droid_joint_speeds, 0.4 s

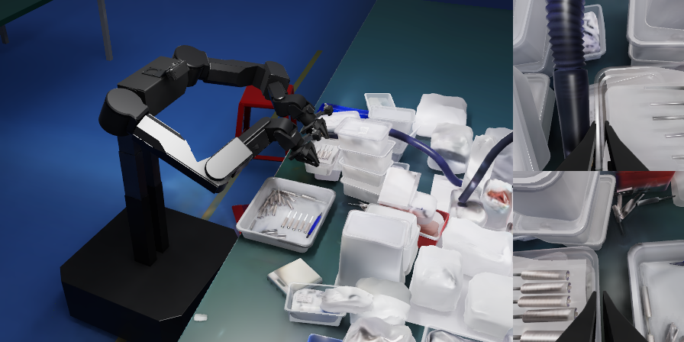R joints -63 -5 68 -76 -46 -68 61, 684 103 116, 69 17 -70, 7 -98 -16, 6. L joints 64 -46 -71 105 58 58 -60, 660 265 119, 70 9 -71, 6 -100 -8, 8. Torso joints 140. Base. Camera 1253 -1515 1248, -37 74 -56, 90 44 0

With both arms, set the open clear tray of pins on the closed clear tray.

[0.01, 0.01, 0.01, 0.01, 0.01, 0.01, -0.03, 0.79, -0.01, -0.01, 0.01, 0.05, 0.01, -0.02, 0.00, 0.77, 0.000, -0.001, 0.000, 0.001]
